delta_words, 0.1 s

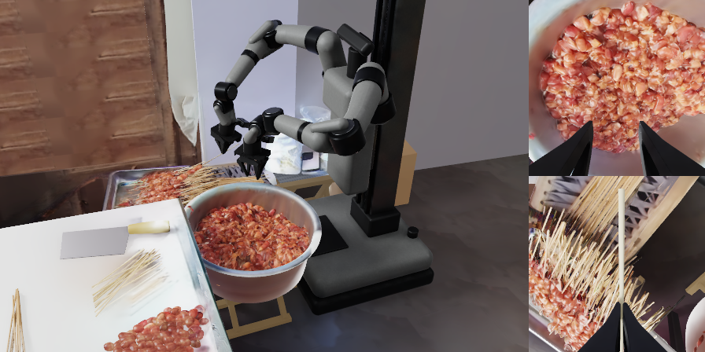R -150 1142 1833, -15 98 11, 75 19 -63, 2. L -36 1065 1564, 1 100 0, 87 -1 -50, 37. Camera 1601, 0 56 83, 100 0 0

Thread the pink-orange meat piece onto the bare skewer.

R left 29 down 10 away 9 tipaway 1 cw 2 tipleft 1 close 2 L right 0 tipaway 0 open 2
